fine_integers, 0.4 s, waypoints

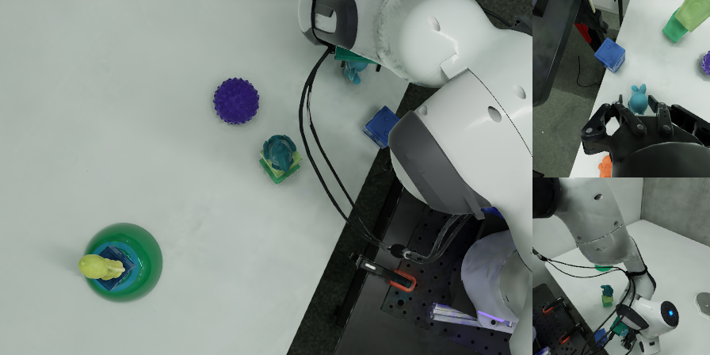R 357 -254 59, -13 34 -93, 96 28 -4, 60. Camera 415 59 1363, 1 -4 -100, -92 -40 0
35676,-25424,5850,-16926,-22426,-2778,6018

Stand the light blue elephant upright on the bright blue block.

35941,-25781,5755,-17067,-22758,-3014,1981
